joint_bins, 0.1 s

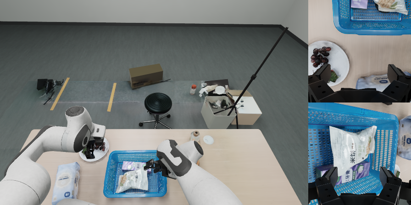R joints 4 -27 29 -166 77 131 101, 267 24 195, -6 64 -77, -9 76 64, 63. L joints -9 -42 23 -158 17 118 39, 318 336 275, 0 0 -100, -99 -11 0, 85. Camera -74 1 1110, 68 4 -73, 8 -100 2

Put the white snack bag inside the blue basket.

127 123 126 128 124 124 132 254 128 128 128 128 128 128 128 255
